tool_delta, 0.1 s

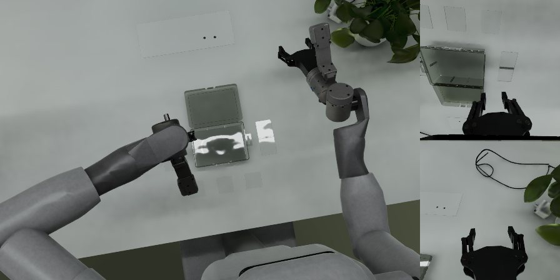R 240 1017 397, -25 58 77, 95 2 30, 72. L -75 1017 129, 2 99 12, -96 5 -28, 35. Camera 1131, 0 99 13, 100 0 0

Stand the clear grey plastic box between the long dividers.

L499545486505513475501
